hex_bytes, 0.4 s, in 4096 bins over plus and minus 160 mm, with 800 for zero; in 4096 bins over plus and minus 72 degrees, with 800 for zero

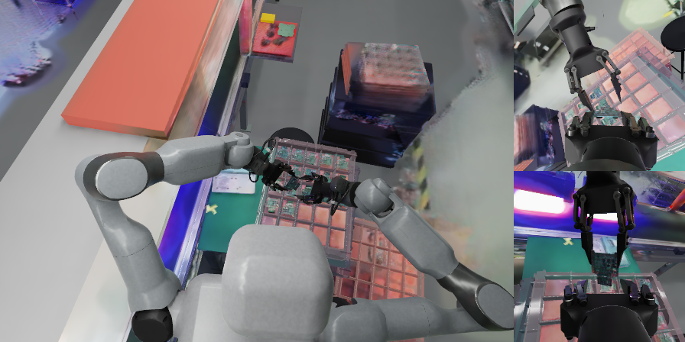R 163 972 482, -56 71 42, 32 -29 90, 63. L 132 945 485, 65 76 2, -56 50 -66, 53. Camera 1244, 1 87 49, 100 -2 0

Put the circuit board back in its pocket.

80C8018017FC7FE7F975A8017F47FB8078035DDDC8
